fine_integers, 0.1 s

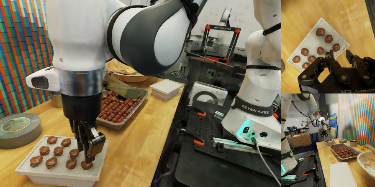R 399 461 115, -1 1 -100, -92 39 1, 35. Camera 194 665 417, 34 -83 -44, -90 -42 11
39943,46077,11528,17303,-26204,-161,3491

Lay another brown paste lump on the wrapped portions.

40071,46108,11527,17269,-26206,-23,3436
